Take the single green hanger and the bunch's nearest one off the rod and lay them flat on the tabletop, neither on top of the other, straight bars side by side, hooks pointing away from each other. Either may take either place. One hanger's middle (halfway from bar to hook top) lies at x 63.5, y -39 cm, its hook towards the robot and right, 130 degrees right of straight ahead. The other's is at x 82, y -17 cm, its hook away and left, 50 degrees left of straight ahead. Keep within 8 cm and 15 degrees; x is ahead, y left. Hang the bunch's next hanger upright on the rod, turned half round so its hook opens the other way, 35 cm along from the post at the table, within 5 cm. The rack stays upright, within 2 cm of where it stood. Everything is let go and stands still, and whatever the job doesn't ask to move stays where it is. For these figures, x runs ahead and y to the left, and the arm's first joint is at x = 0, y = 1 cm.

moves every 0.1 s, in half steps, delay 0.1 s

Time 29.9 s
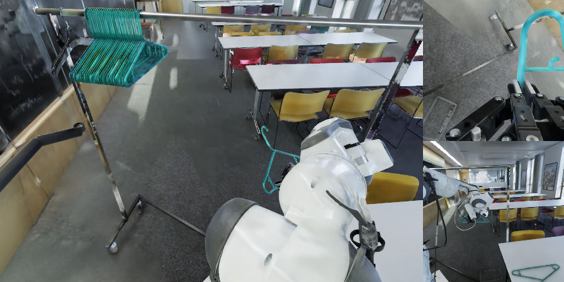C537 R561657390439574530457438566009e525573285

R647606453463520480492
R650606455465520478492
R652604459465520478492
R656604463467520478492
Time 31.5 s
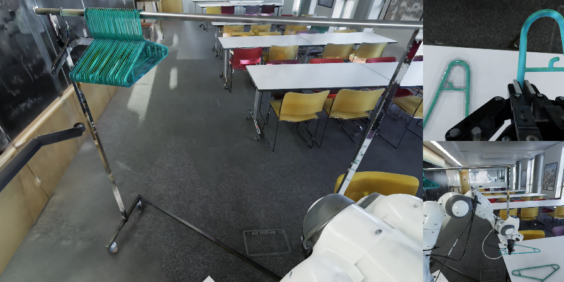C537 R650720353494600506484494599009e566592298

R620590505490516475492
R585590515491510483492
R557592523491506486492
R538580528491502490492
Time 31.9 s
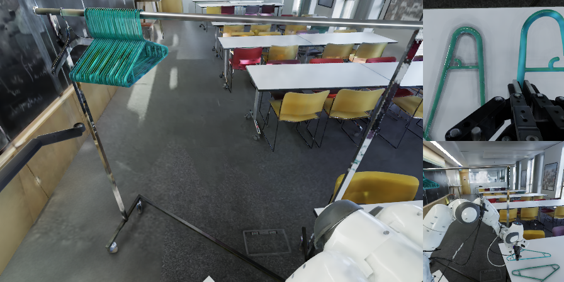C537 R664733350505600504493497600009e575601302

R528566528492500492492
R526552527494498492492
R523542525494498494492
R523528523494498494492
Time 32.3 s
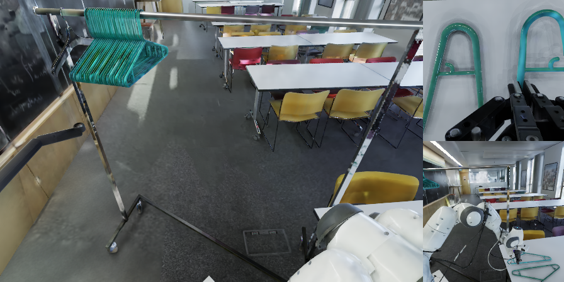C537 R665741350506600503494497600009e578606304

R521520523494498494492
R521514523494498494492
R517512523494498494492
R517512521494498494492
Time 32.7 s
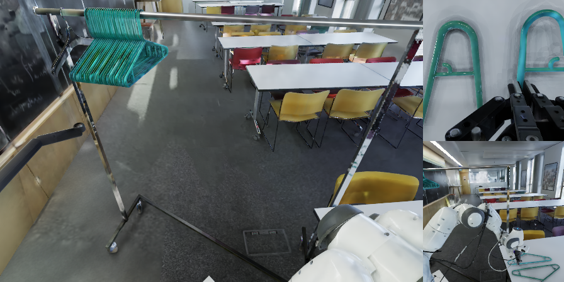C537 R666743350506600503494497600008e579608305

R517514521494498494492
R515512519494500494492
R511510515
R506506508
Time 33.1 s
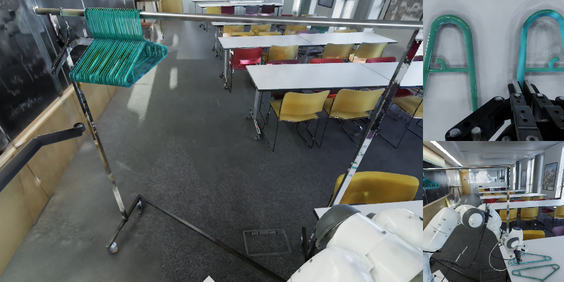C537 R668744352508600501493499600008e579610307

R504502502
R502498496
R500496494
R498496496
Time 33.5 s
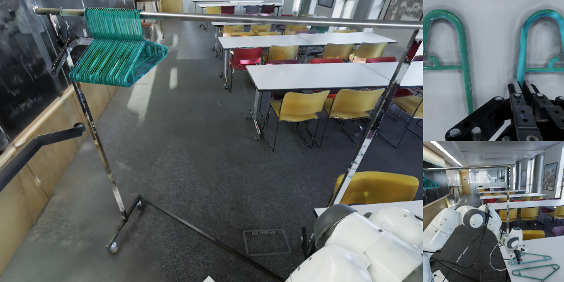C537 R669745353509600500493501600008e580611308

R496496498
R496496498
R496496498
R496496498
R496496498
R496496498
R496496498
R496496498
R494496500
R494498500
R492498500
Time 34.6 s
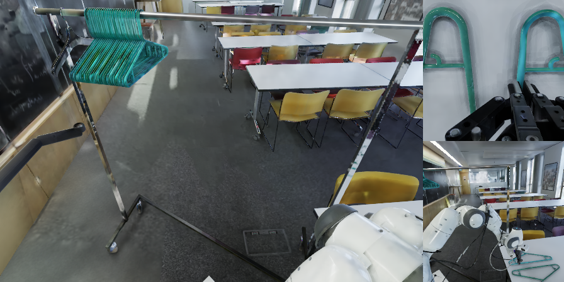C537 R669745353509600500494501600008e580611308

R492500498
R494500498
R496500498
hold
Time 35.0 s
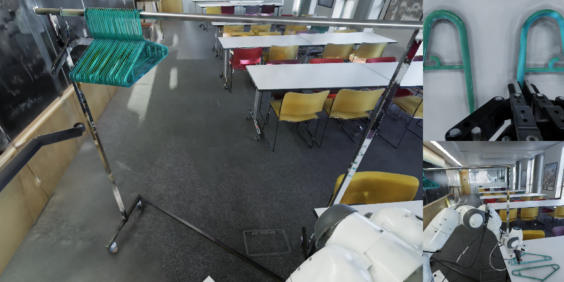C537 R668745353509600500494500600008e579611308

hold
hold
hold
R500500500500498502518
R500500500500498502518
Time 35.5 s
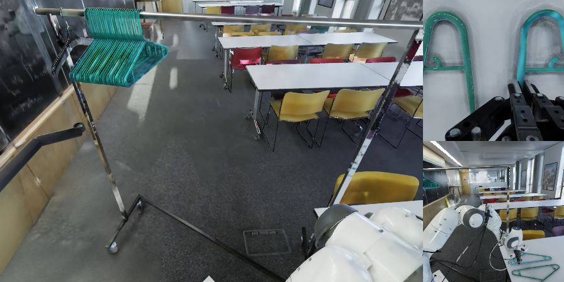C537 R668745353509600500494500600008e579610308

R500500500500498502518
R500500500500498500509
R500502500
hold
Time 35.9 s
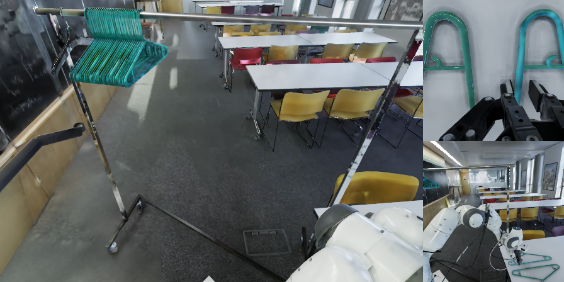C537 R668745353508600500494500600026e579610307

hold
hold
hold
hold
